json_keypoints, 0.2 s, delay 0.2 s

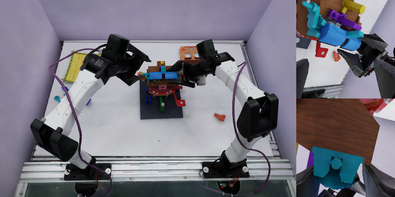R 361 -61 215, 16 69 -70, -97 -2 -24, 48. L 342 62 299, 61 -39 -69, 48 -51 71, 81. Camera -164 54 954, 49 -2 -87, -2 -100 1
{"right": {"points": [341.5, -143.8, 299.1, 394.1, -60.1, 223.1, 327.9, -61.4, 206.5]}, "left": {"points": [268.9, 109.2, 382.2, 366.1, 36.5, 335.0, 317.1, 88.0, 263.1]}}

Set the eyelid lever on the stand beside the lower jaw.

{"right": {"points": [341.7, -143.8, 300.0, 394.5, -59.9, 224.2, 328.2, -61.2, 207.5]}, "left": {"points": [273.7, 114.6, 376.3, 360.3, 55.1, 311.0, 329.7, 87.3, 269.4]}}
